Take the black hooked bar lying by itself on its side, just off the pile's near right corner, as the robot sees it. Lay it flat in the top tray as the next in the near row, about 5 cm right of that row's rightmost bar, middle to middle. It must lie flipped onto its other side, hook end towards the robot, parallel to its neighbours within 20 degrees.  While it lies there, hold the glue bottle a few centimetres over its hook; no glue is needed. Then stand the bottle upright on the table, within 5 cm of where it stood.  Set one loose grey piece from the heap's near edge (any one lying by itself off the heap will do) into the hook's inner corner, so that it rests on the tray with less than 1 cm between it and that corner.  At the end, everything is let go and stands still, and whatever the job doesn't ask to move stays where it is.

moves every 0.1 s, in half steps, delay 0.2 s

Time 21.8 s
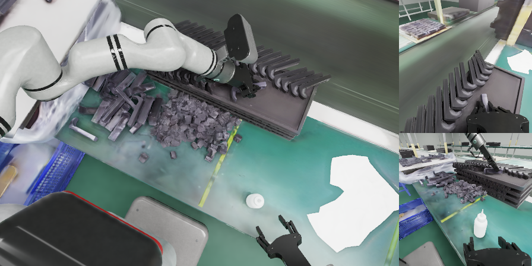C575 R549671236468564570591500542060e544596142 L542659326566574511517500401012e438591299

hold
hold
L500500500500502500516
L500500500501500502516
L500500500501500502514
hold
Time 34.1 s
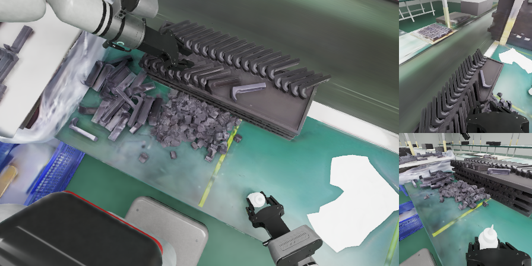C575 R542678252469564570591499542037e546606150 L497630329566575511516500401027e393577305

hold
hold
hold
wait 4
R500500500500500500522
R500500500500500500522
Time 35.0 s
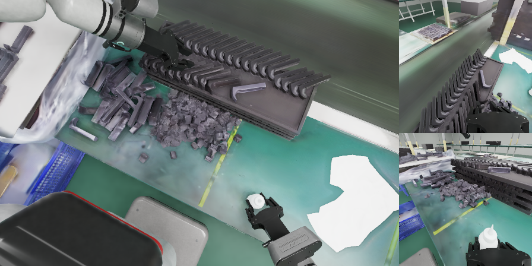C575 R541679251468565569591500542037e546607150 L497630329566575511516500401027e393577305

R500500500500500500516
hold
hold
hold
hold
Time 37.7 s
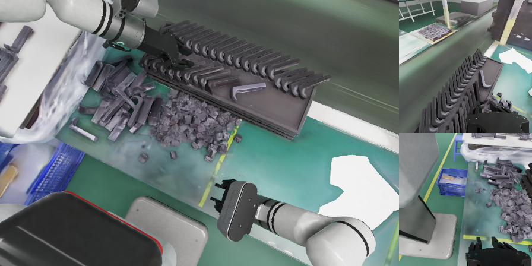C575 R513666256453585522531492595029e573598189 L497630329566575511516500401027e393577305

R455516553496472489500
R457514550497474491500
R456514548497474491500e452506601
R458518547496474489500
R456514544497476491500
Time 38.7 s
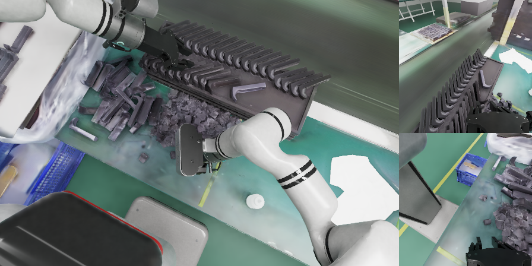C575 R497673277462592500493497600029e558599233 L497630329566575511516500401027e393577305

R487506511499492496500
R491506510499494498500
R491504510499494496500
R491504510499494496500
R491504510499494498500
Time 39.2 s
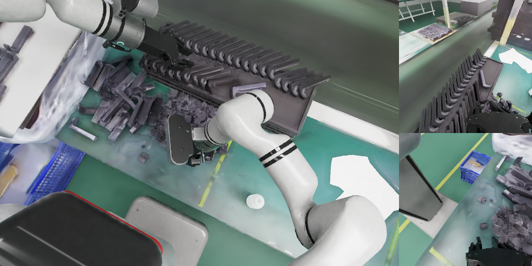C575 R494674281465593496486499599029e551597240 L497630329566575511516500401027e393577305

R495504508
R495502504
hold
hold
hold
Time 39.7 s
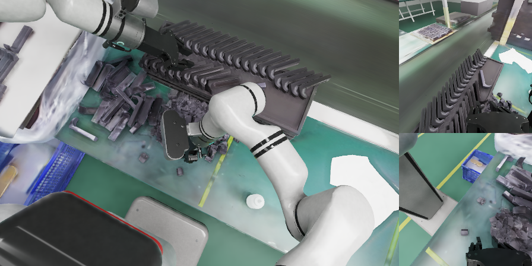C575 R492675283466594495483499598029e547597243 L497630329566575511516500401027e393577305

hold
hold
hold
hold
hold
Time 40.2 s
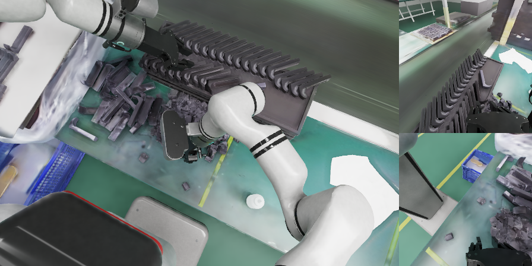C575 R492675283466594494482499598029e547597243 L497630329566575511516500401027e393577305

R507506474499486498507
R513512448499474498507
R519516431497468499505
R519516431500468500500
R515512448500478500500
R514512457500482500500
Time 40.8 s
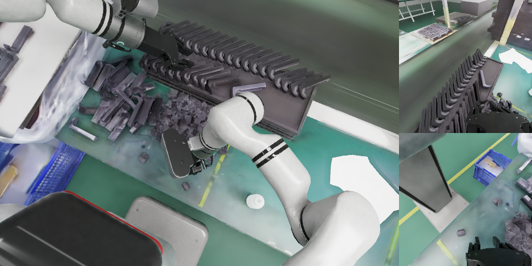C575 R494677271468594487461499592036e550598240 L497630329566575511516500401027e393577305

R513514461500482500500
R513516461497482499500
R509510473499488498500
R503514486
R502518493
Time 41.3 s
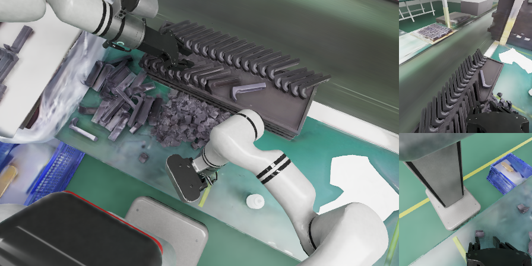C575 R496680262471594483448500585036e553600236 L497630329566575511516500401027e393577305

R499520496
R497516497
R497514499
R497514499
R499514498
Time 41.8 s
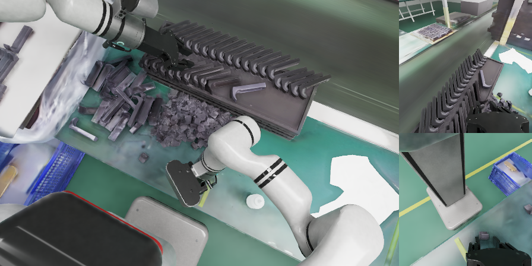C575 R496684261471594483447500585036e553602235 L497630329566575511516500401027e393577305

R499512498
R499508498
hold
hold
hold
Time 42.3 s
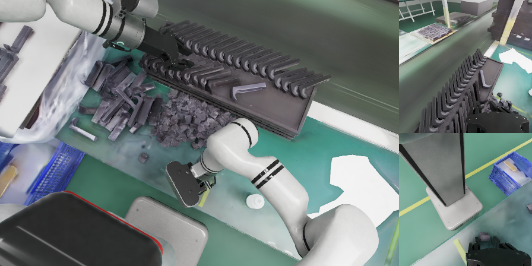C575 R496687261471594483447500585036e552603235 L497630329566575511516500401027e393577305

hold
R500500500500500500464
R500500500500500500464
R500500500500500500477
R500500500500500500482
R500500500500500500482
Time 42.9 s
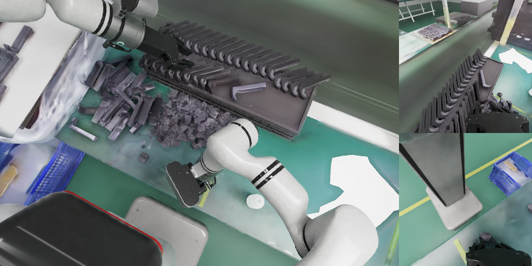C575 R496687261471594483448500585019e553603235 L497630329566575511516500401027e393577305

R500500500500500500482
R501474502
R503448501
R509436512500512500490
R515440518500524500490
R520444527502532499490
R524446530500536500490
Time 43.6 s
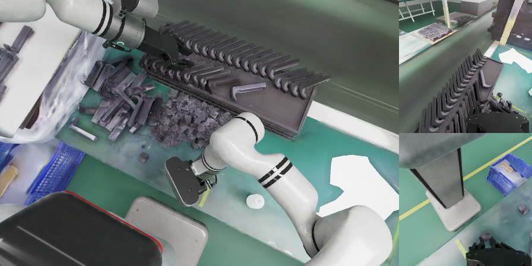C575 R496677262470594484453500588019e555599235 L497630329566575511516500401027e393577305

R526448529500538500490
R526450529500538500490
R526452529502538499490
R526452531502538499490
R529456532500538500490e514488491
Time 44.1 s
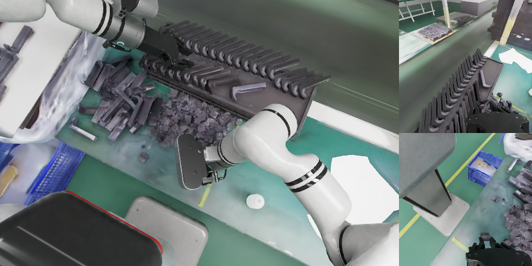C575 R501664269466594495485500599019e561593233 L497630329566575511516500401027e393577305

R530460534500538500490e510490492
R530470536499538498490
R531472538499538498490
R533476543502538499490
R536480544502538499490
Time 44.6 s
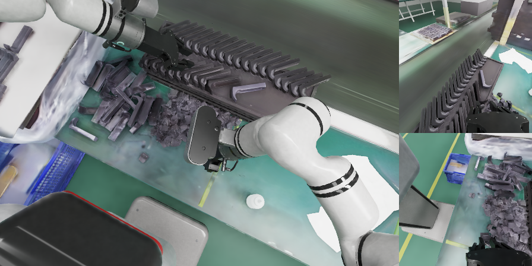C575 R508655278466594507521501598019e564590231 L497630329566575511516500401027e393577305

R536486546502538499490
R535488549502538499490
R536492551502538499490
R538496552502538499490
R538498552502538499490
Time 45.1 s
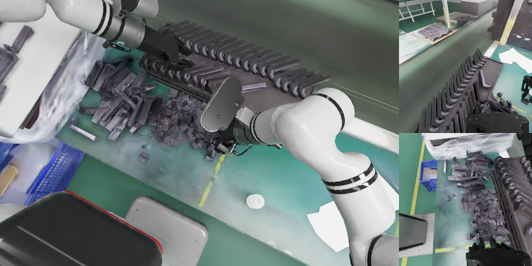C575 R516651289471594518553500585019e565587230 L497630329566575511516500401027e393577305

R536498553502538499490
R534500551500538500490
R536502551500538500490e483506517
R532500546500534500490e483506517
R525500538500528500490
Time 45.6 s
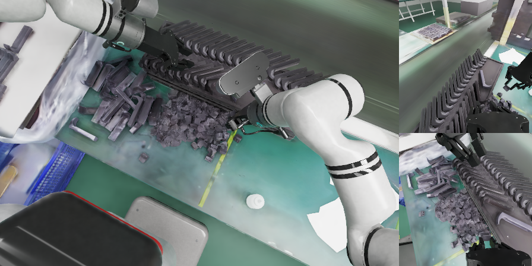C575 R526651302480594527580500560019e564586233 L497630329566575511516500401027e393577305

R520498531502524499490
R509498520502512499490
R508500516500510500490
R511500517500512500490
R511498517500512500490
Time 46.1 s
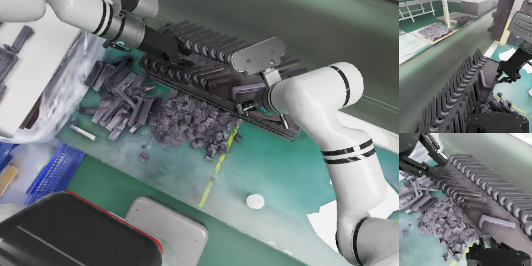C575 R532652309486594531591500542019e561587236 L497630329566575511516500401027e393577305

R507498512500508500490
R507500512502508499490
R507500512500508500490
R507500512500508500490
R506498511500508500490
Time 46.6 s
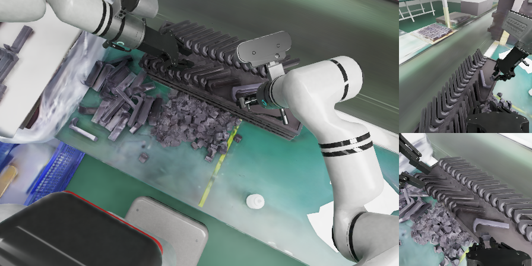C575 R535652313489594532594500533019e560586238 L497630329566575511516500401027e393577305

R502498506
hold
hold
hold
hold
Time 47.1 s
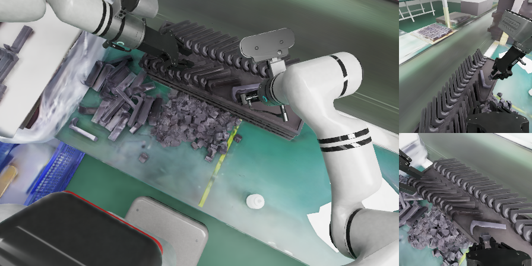C575 R536652314490594533595500530019e559586239 L497630329566575511516500401027e393577305

R496514508
R492524514
R490526514
R493520509
R497518503
R498516501
R500516500
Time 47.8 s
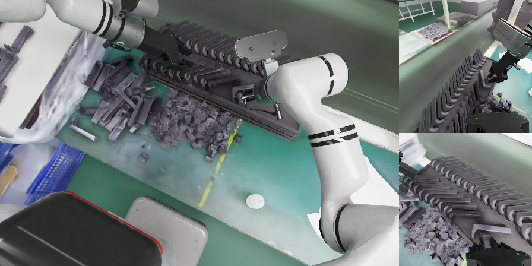C575 R534657317490594533595500530019e556588240 L497630329566575511516500401027e393577305

R500512500
R496510501
R493508505
R493506505
R495502504
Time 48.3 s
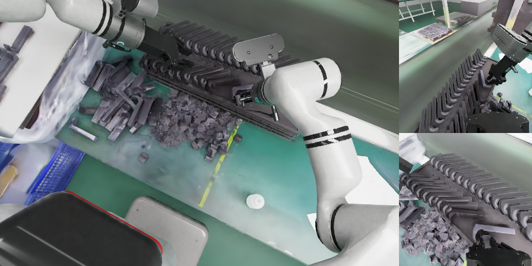C575 R534660317490594533596500530019e556589240 L497630329566575511516500401027e393577305

hold
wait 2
R500498500502500499514
R500500500500500500506
hold
hold
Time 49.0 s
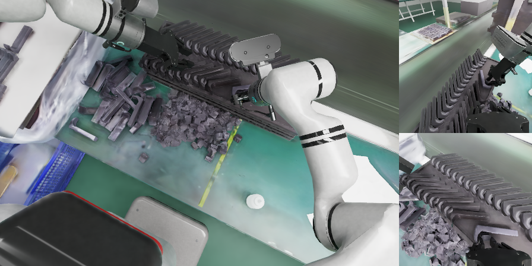C575 R533660317490594533595500530023e555590240 L497630329566575511516500401027e393577305

hold
hold
hold
R500486500
R502474499
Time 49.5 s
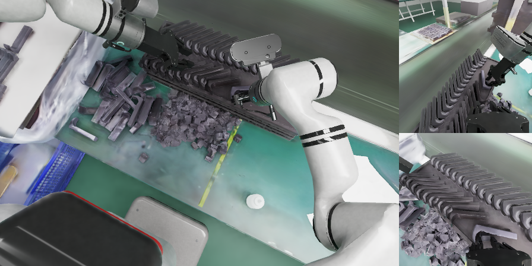C575 R533660317490594533595500530025e555589241 L497630329566575511516500401027e393577305

R506460498
R510458492
R521442475
R532430459
R542426451502500499515
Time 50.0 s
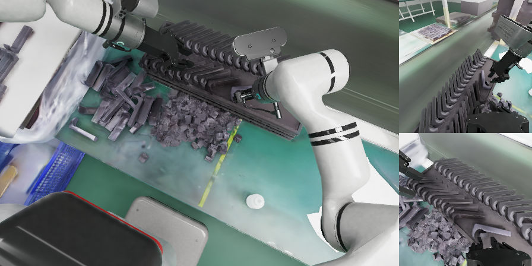C575 R533651315489594532595500530025e558585239 L497630329566575511516500401027e393577305

R543426450501500497515
R528456471499502498511
R512484491
hold
hold
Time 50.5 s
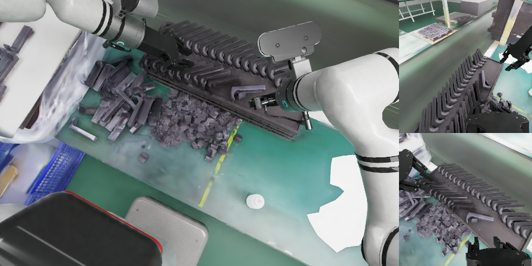C575 R540638306490594533595500530040e565579233 L497630329566575511516500401027e393577305

hold
hold
hold
hold
hold
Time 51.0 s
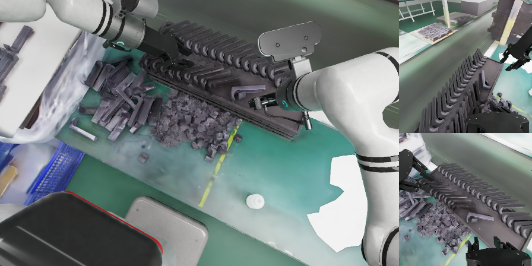C575 R540638306490594533595500530040e565579233 L497630329566575511516500401027e393577305

hold
hold
hold
hold
hold
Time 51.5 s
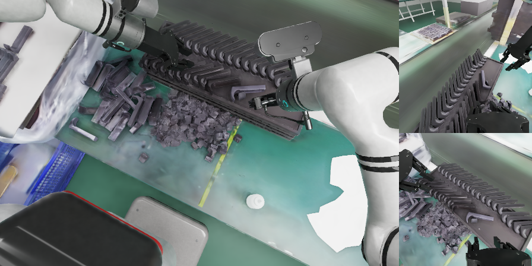C575 R540638306490594533595500530040e565579233 L497630329566575511516500401027e393577305

hold
hold
hold
hold
hold
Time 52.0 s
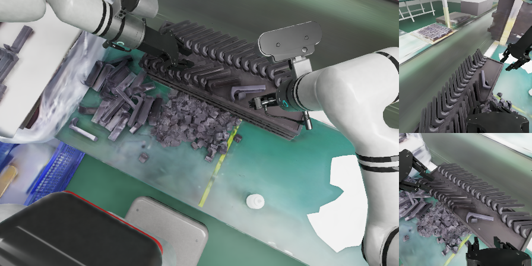C575 R540638306490594533595500530040e565579233 L497630329566575511516500401027e393577305

done
